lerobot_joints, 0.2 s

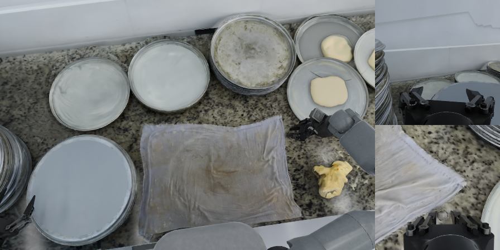R joints 44 19 -123 73 60 -7 -38, 454 -492 12, 23 27 -94, 78 -63 1, 31. L joints 92 -70 -104 -117 -24 30 77, 291 459 329, 91 -35 -23, -36 -93 -1, 89. Camera 110 -14 1284, 32 -4 -95, -13 -99 0
{"right_j1.pos": 43.8, "right_j2.pos": 19.0, "right_j3.pos": -122.6, "right_j4.pos": 73.5, "right_j5.pos": 60.1, "right_j6.pos": -6.6, "right_j7.pos": -38.5, "right_grip.pos": 34, "left_j1.pos": 91.8, "left_j2.pos": -70.1, "left_j3.pos": -103.6, "left_j4.pos": -117.4, "left_j5.pos": -24.3, "left_j6.pos": 29.9, "left_j7.pos": 77.0, "left_grip.pos": 100}

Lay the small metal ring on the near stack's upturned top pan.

{"right_j1.pos": 43.8, "right_j2.pos": 19.0, "right_j3.pos": -122.6, "right_j4.pos": 73.5, "right_j5.pos": 60.1, "right_j6.pos": -6.6, "right_j7.pos": -38.5, "right_grip.pos": 30, "left_j1.pos": 91.8, "left_j2.pos": -70.1, "left_j3.pos": -103.6, "left_j4.pos": -117.4, "left_j5.pos": -24.3, "left_j6.pos": 29.9, "left_j7.pos": 77.0, "left_grip.pos": 100}
